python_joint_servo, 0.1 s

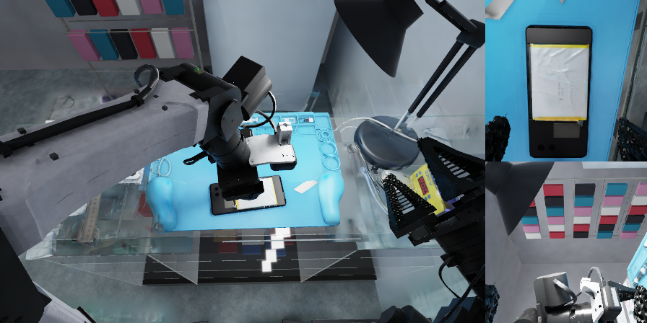R joints -44 15 15 0 -66 91, 219 -226 250, 93 37 0, -1 2 -100, 94. L joints -36 104 80 -56 12 46, 279 -18 97, 1 -27 -96, -99 -11 2, 74. Camera 53 -8 572, 49 0 -87, -2 -100 -1
right.servo_j([-0.770, 0.269, 0.266, 0.002, -1.160, 1.593])
right.gripper.move(0.094)
left.servo_j([-0.628, 1.806, 1.393, -0.976, 0.214, 0.796])
left.gripper.move(0.074)

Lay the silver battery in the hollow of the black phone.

left.servo_j([-0.622, 1.786, 1.384, -0.962, 0.221, 0.801])
